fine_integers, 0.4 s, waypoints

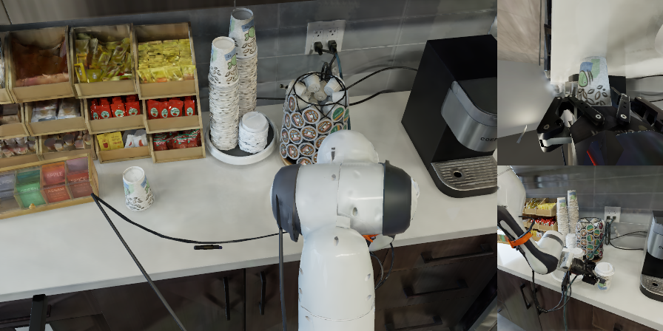R 509 -430 72, 25 -89 -38, 96 27 1, 80. Camera -189 200 1138, 64 -18 -74, -27 -96 0
50947,-43037,7192,12488,16366,-8256,7997

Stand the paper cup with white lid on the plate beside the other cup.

51640,-43442,6286,12425,16695,-8224,7999
